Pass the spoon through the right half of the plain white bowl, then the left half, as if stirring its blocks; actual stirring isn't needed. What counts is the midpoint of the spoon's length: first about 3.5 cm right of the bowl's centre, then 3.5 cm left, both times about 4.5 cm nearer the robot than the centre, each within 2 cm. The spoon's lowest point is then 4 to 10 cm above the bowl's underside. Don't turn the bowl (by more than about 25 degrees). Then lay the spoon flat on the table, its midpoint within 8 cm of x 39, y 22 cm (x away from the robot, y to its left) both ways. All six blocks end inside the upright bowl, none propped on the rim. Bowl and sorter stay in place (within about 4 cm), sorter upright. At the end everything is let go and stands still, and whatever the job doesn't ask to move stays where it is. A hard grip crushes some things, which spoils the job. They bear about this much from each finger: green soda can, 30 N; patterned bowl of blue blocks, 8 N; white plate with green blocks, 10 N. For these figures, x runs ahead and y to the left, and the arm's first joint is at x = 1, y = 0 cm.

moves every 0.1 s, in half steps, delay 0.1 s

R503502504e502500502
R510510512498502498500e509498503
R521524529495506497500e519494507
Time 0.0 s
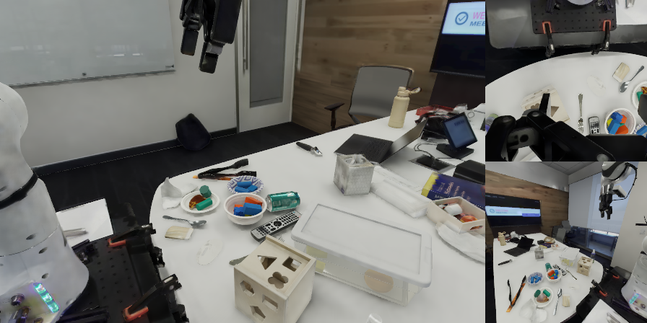C526 R481516363471596503457484589088e386454332

R536540550491512496500e532492510
R546560573487516494500e548488516
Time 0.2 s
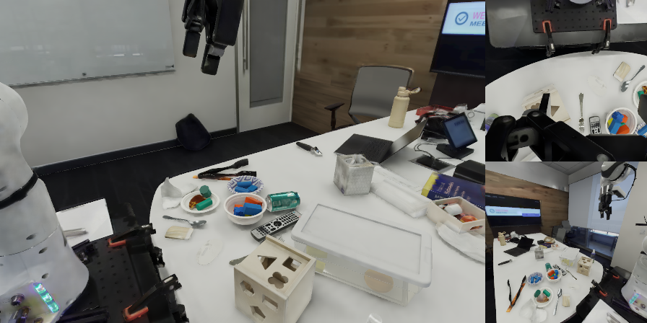C526 R483518365472596503459485590088e387454333

R554576594484520493500e559486524
R557592612482522491500e569486532
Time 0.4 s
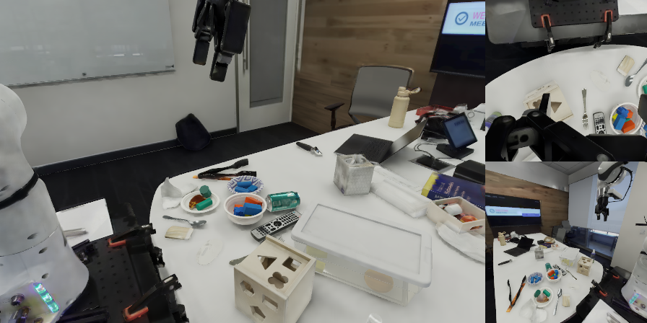C526 R486523371473596501462489592088e391453334

R555606626482526489500e575486541
R550618639483528487500e580488549
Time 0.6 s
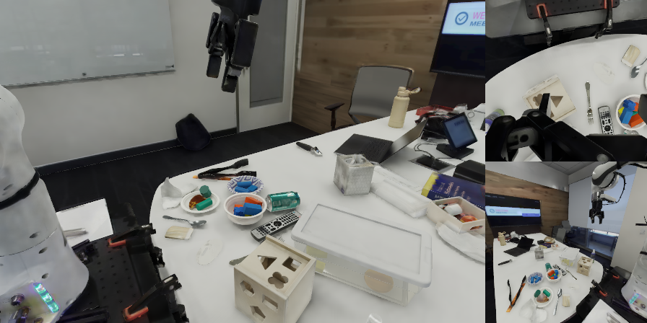C526 R490530379476597498467494594088e396452337

R540628651483530485500e582492558
R525638660485532482500e581496567
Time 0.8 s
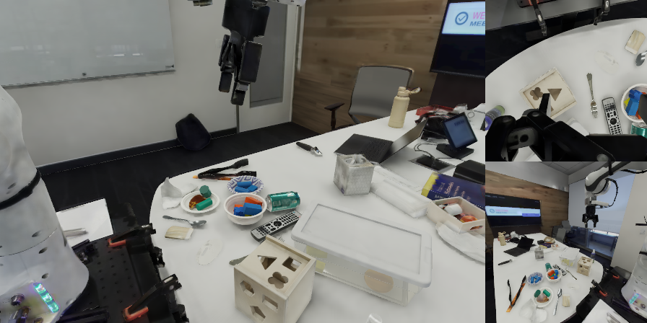C526 R494539390479598495473499596088e402451341

R510648667487534482500e579500577
R492656668489534482500e576506584
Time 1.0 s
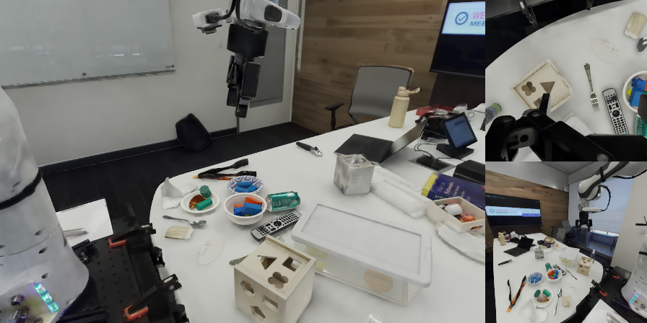C526 R495550403483598493481504598088e408451346

R473662667493534481500e572512593
R454664663495534483500e564518598
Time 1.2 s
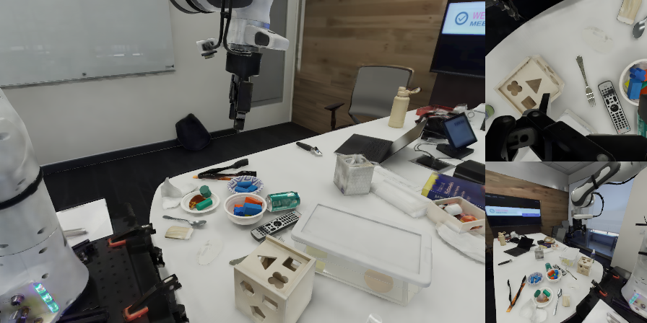C526 R494562415487599491489508599088e413451352

R437666656497536482500e557522601
R418664645501536484500e549528603
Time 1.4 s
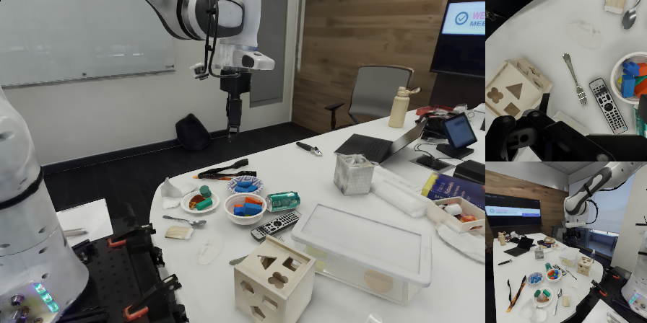C526 R489575428491599491497509600088e418453360

R406660631503534485500e537534605
R397654614504532487500e525536605
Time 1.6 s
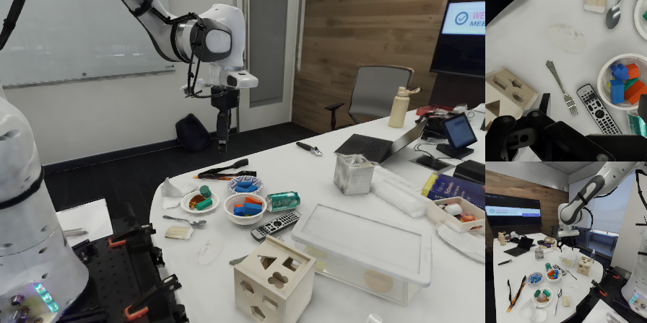C526 R482587439494599492506508599088e421455367

R391644597506532487500e517540603
R391634581506532491500e510542598
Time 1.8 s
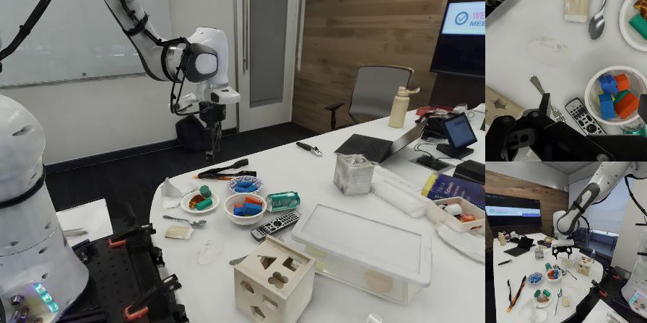C526 R473598447497600493513507599088e422458375

R392624564507530493500e502542589
R394612552507528495500e497542582
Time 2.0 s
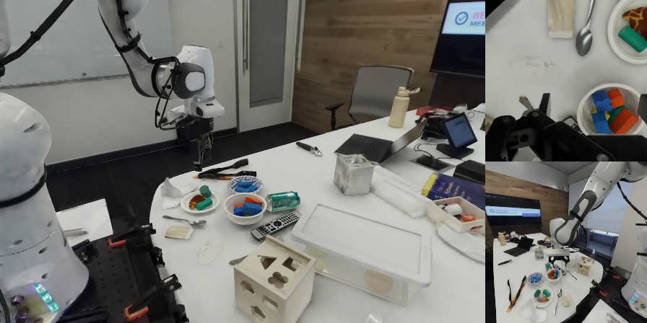C526 R464608452498600495520506598088e423461382

R400598540507526495500e493538572
R408582531508522497500e491534561
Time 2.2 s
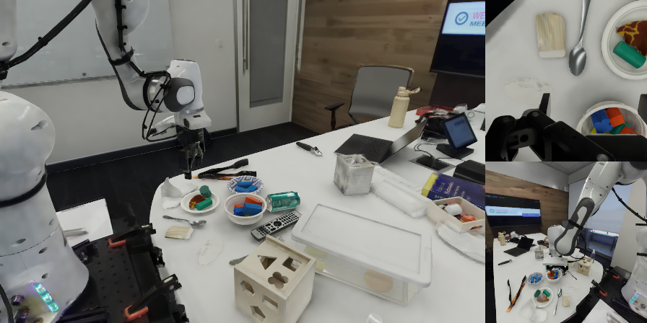C526 R456616456499600496526504596088e422464388

R423566522508518497500e490530548
R442548515506514499500e490522536
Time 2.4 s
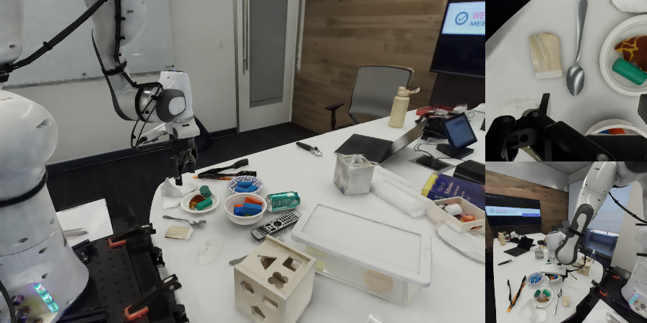C526 R449622458500600498530502595088e422466392

R463530507506510499500e494514521
R480514504504508499500e496506511
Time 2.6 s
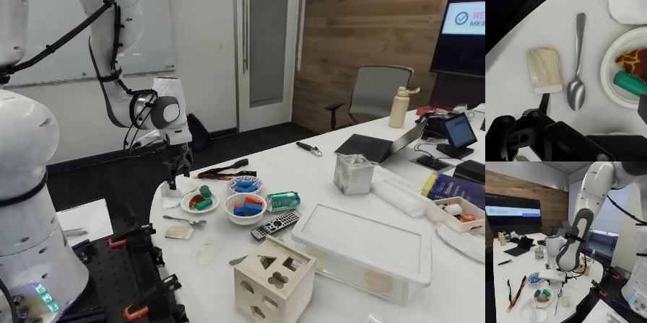C526 R446625459500600498532501595088e421468395

R490504502504506499500
R494500501
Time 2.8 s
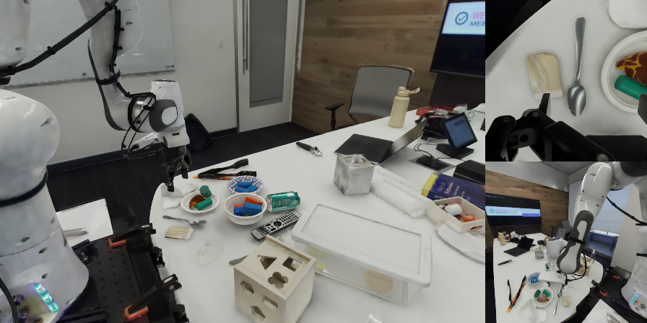C526 R445626459500600499533501594088e421468396

R494498501
R494498499
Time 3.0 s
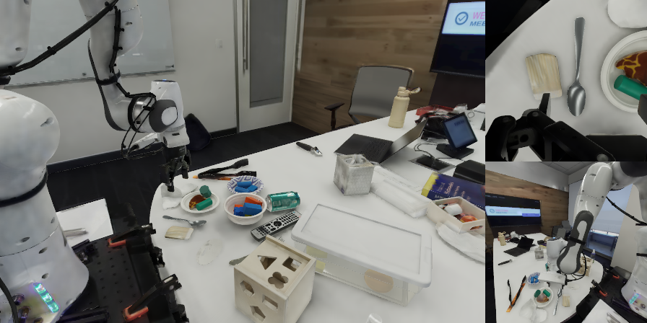C526 R445626459500600499533501594088e421469396

R494498499
R494498499
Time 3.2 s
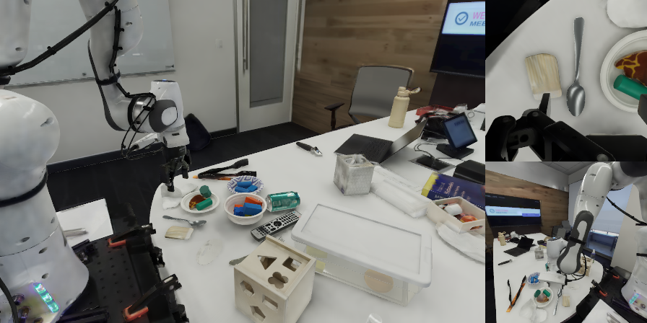C526 R445626459500600500534500594088e421469396

R494498499
R496498501
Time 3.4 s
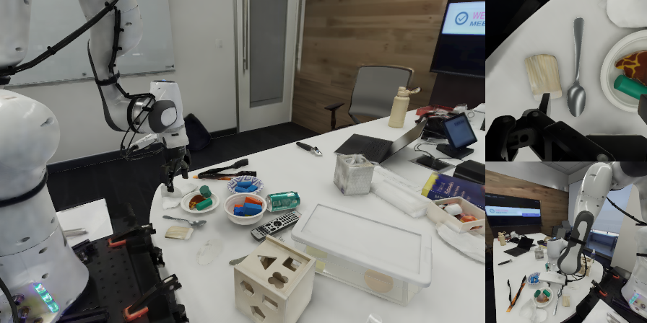C526 R445626459500600500535500594088e421469396

R498496500
hold
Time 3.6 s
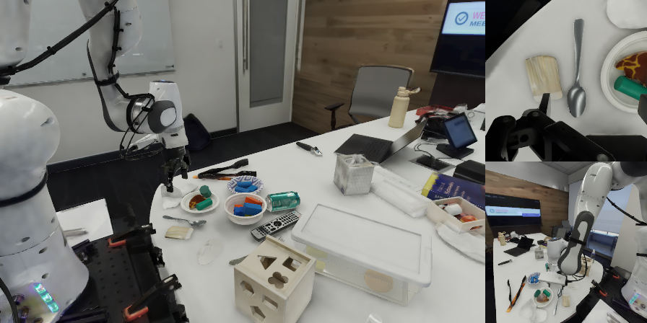C526 R445626459500600500535500594088e421468396

hold
hold
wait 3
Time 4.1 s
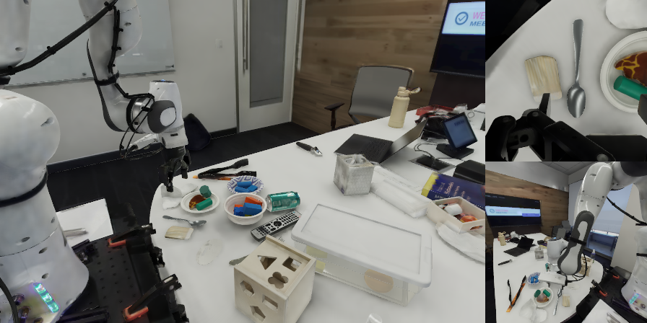C526 R445626459500600500535500594088e421468396

hold
hold
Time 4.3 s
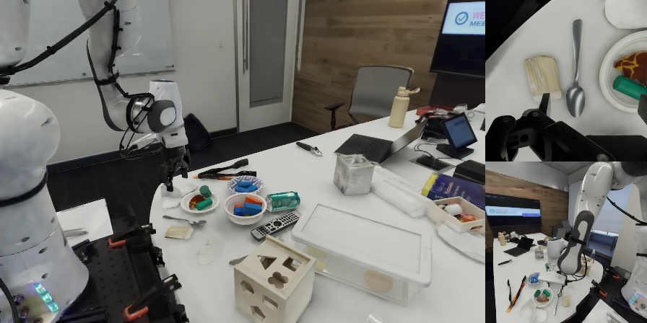C526 R445626459500600500535499594088e421468395

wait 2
R500528498498498500460
R498556498498498500460
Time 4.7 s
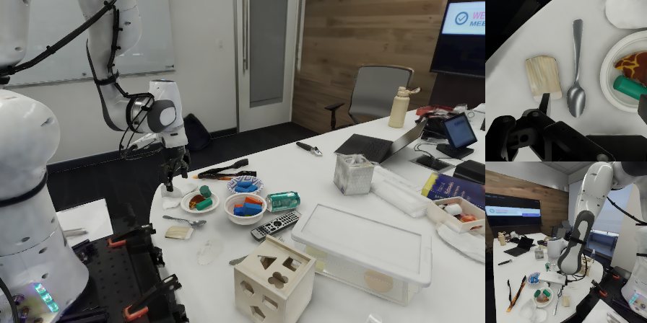C526 R445626459500600500535500594085e421468396

R498586498498498500460
R498608502500498500460
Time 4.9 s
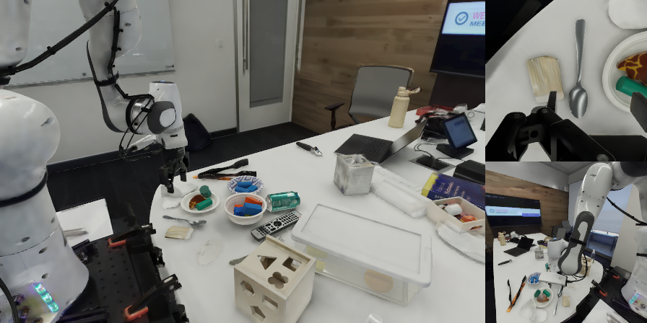C526 R444629458500600500535500594067e422470397

R501618506500496500466
R504618513500496500475
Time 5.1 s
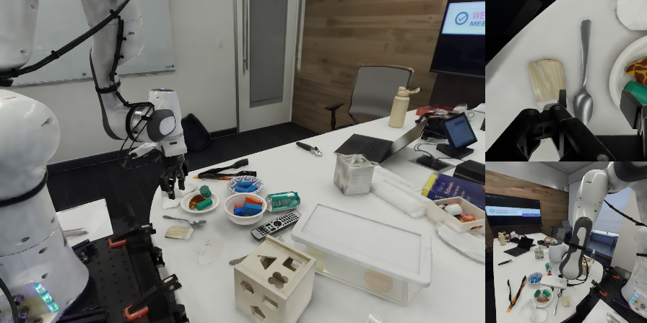C526 R443636456500600499535501594049e423474401

R506610519502496500484
R508596521502496500493
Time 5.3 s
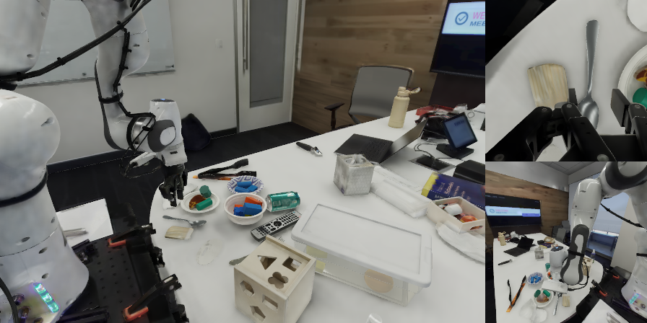C526 R443642456500600499535501594033e424479406

R508582521
R507570519
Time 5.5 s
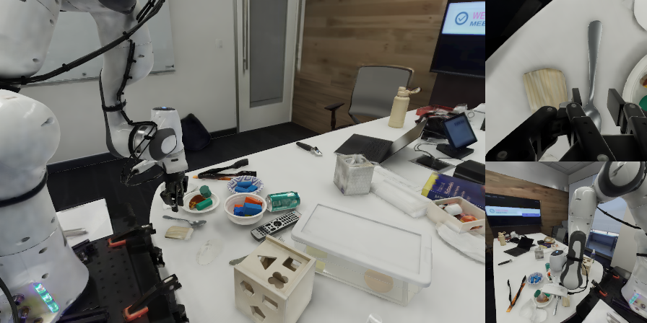C526 R443648456500600499534501594033e425483409

R507558519
R507550517
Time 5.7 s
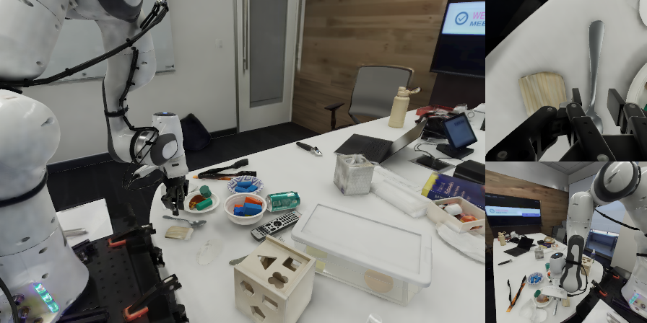C526 R443651456500600499534501594033e426486411

R507546515
R505544515
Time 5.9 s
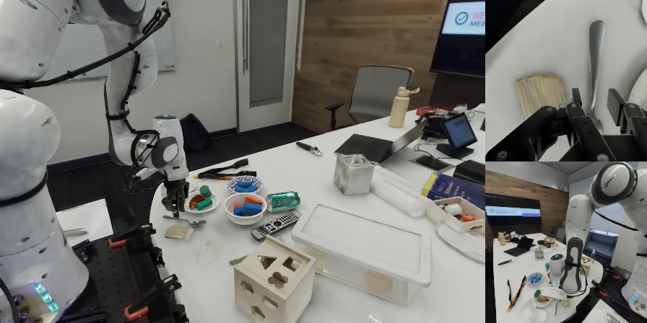C526 R443653456500600499534501594033e426487412

R504542513
R504542513
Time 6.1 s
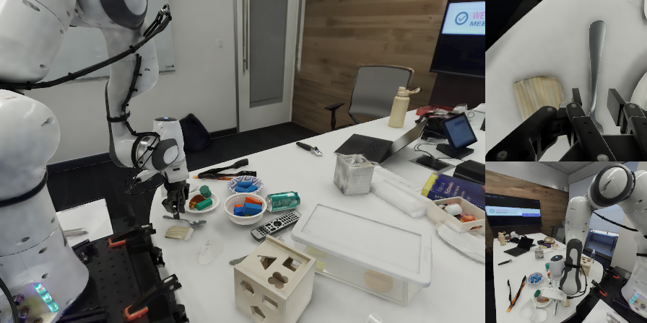C526 R443654457500600500534501594033e427489413

R506540513
R506534513
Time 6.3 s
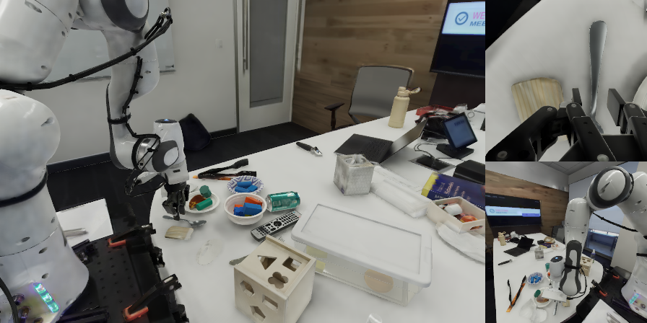C526 R443656457500600499534501594033e427490413

R506528513
R506524511
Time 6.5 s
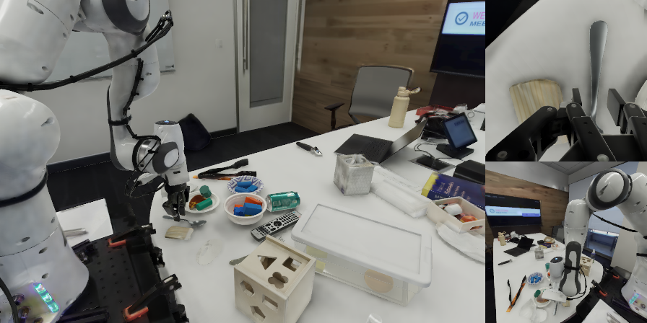C526 R443657457500600499534501594033e427491414

R504522511
R504520509
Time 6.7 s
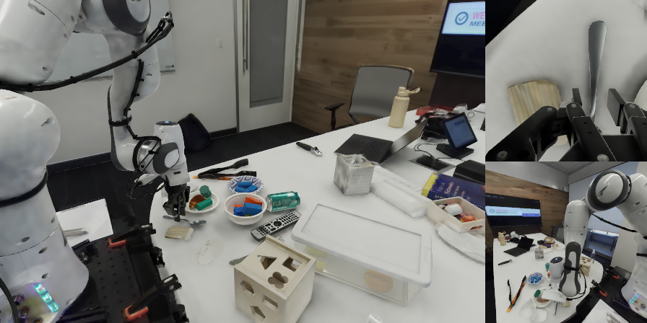C526 R444657458500600500534500594033e427492414

R503514506
R502508502
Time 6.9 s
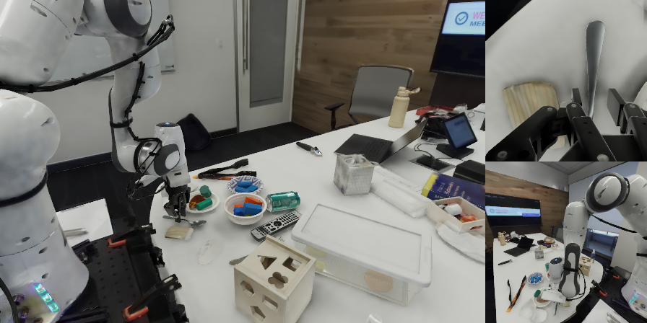C526 R444659458500600500534500594033e428493415

hold
hold
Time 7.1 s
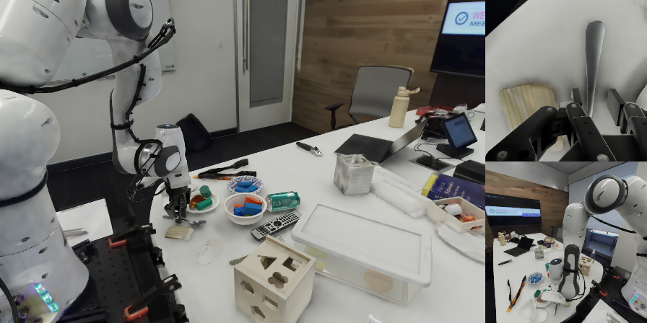C526 R444660458500600500533500594033e428494416

R500496500
R500496498
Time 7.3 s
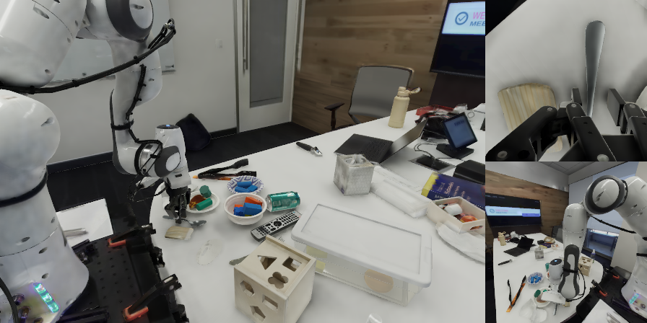C526 R444660458500600500533500594033e428494416

R500496498
R500496498
R500496498
R500496498
R500496498
R500496498
R500496498
R500496498
R498496498
R498496498
R498496498
R499498496
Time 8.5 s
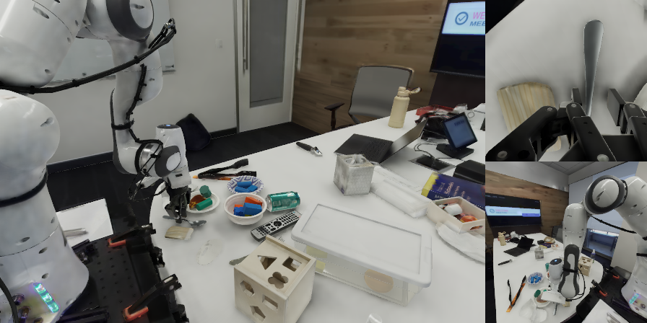C526 R444659459500600500533500594033e428494415

R499498496
R499498494
R499498496
hold
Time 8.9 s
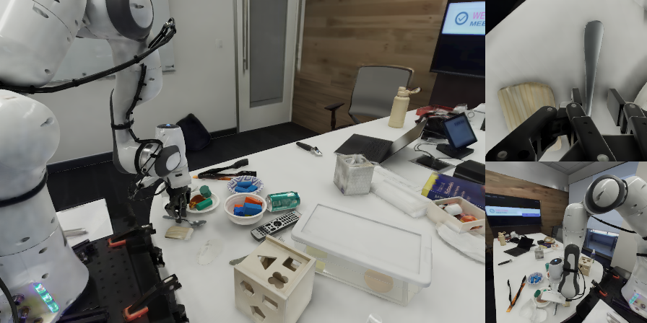C526 R444659458500600500533500594033e428494415

hold
hold
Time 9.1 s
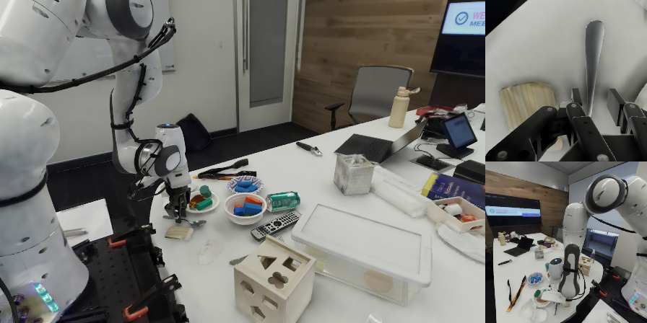C526 R444659458500600500533500594033e428493415

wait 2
R500502500500502498467
R500502500500502498467
